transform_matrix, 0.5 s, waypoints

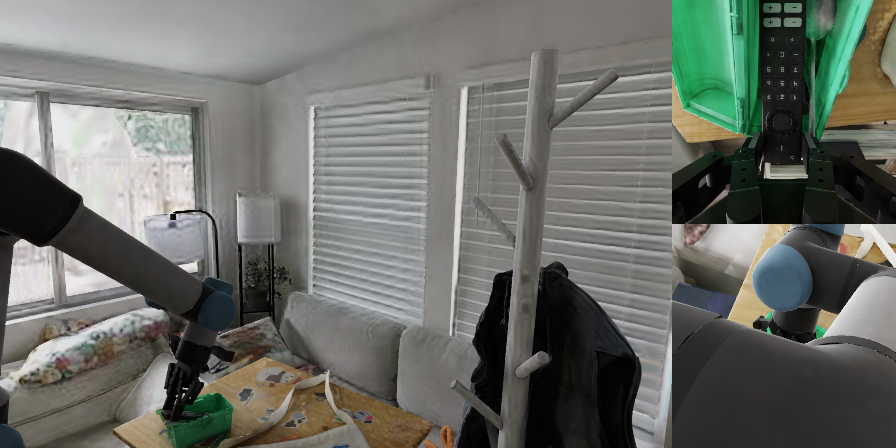R 351 160 82, -42 1 -91, -2 -100 0, 34. Camera -35 -736 632, 70 70 -14, 71 -71 1
matrix: 0.909 -0.018 -0.417 0.351 -0.017 -1.000 0.007 0.160 -0.417 0.001 -0.909 0.082; gripper: 0.034

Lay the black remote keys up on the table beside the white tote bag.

matrix: 0.994 -0.016 -0.111 0.342 -0.016 -1.000 0.004 0.163 -0.111 -0.003 -0.994 0.148; gripper: 0.000
